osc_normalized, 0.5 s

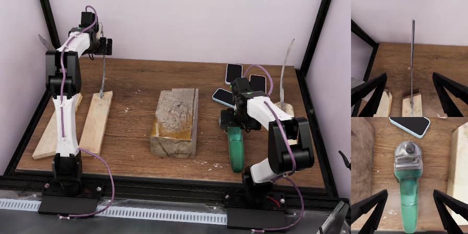R 254 -252 110, 46 1 -89, 2 -100 0, 87. L 573 326 189, 70 4 -71, 7 -100 1, 87. Camera -668 -92 1045, 71 5 -70, 8 -100 0

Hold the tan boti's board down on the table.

[0.000, 0.000, 0.000, 0.000, 0.000, 0.000, -0.99, -0.342, -0.032, -0.178, 0.066, 0.000, 0.007, -1.00]
